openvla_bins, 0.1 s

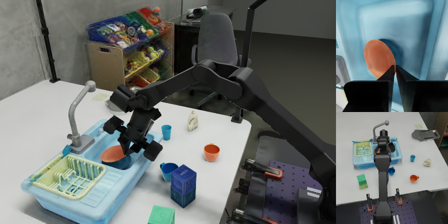R -132 132 858, -35 73 59, 84 52 -13, 2. Camera 637, 0 -87 -50

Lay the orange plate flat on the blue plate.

128 130 129 128 128 128 0
